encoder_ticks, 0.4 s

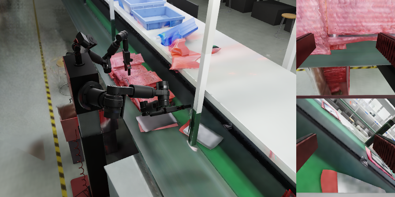R joints -19 83 -17 -73 -9 86 91, 666 -132 123, 99 8 -14, 15 -77 62, 83. L joints 49 73 -95 -113 -47 141 -49, 381 452 176, 2 -3 -100, -2 -100 3, 86. Camera -217 -1515 1303, 31 77 -56, 93 -37 0
1830,2993,1853,1215,1947,3031,3078,83,2610,2873,965,767,1511,3656,1496,86

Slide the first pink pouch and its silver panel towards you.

1836,3079,2091,1370,2176,2975,3183,85,2610,2873,965,767,1511,3656,1496,86
